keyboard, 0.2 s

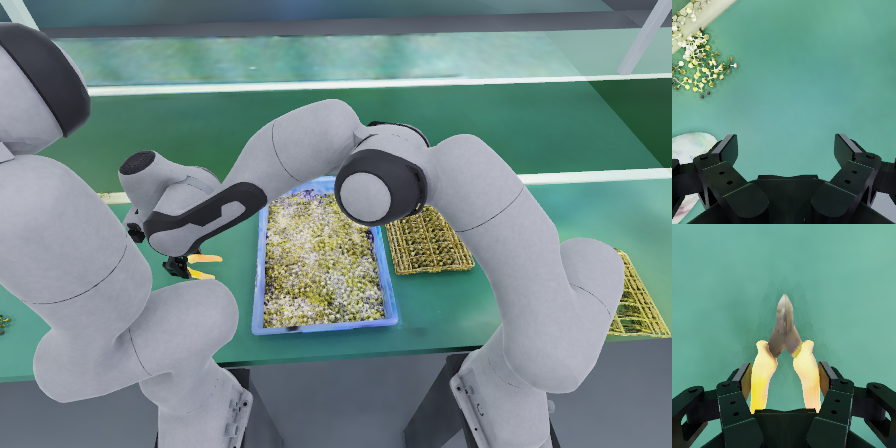R -357 802 530, 1 100 -1, 14 0 99, 57. L -657 633 563, 0 100 1, 86 0 -51, 85. Camera 858, 0 77 63, 100 0 0

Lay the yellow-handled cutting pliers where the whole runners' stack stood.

R> a1 f12 s1 x40
